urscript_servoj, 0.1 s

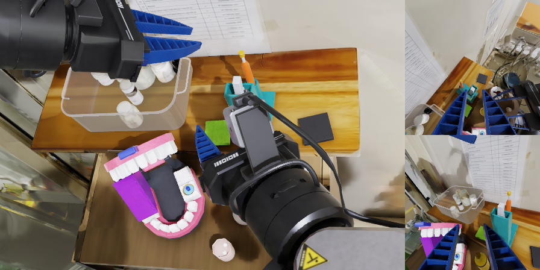R joints -89 -78 90 -142 1 43 24, 429 -13 165, 72 62 -31, 57 -79 -25, 39. L joints -107 66 -70 -87 -61 -55 -82, 493 6 277, 35 -67 -66, -84 -53 9, 25. Camera 151 -195 717, 42 31 -85, 14 -95 -28
servoj([-1.5567, -1.3598, 1.5628, -2.4735, 0.0251, 0.7469, 0.4175]) # right
rq_move(157) # right
servoj([-1.8622, 1.1572, -1.2284, -1.5145, -1.0674, -0.9599, -1.4252]) # left
rq_move(192) # left

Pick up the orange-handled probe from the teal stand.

rq_move(156) # right
servoj([-1.9569, 1.1073, -1.2598, -1.5317, -1.2165, -1.0240, -1.7029]) # left
rq_move(190) # left
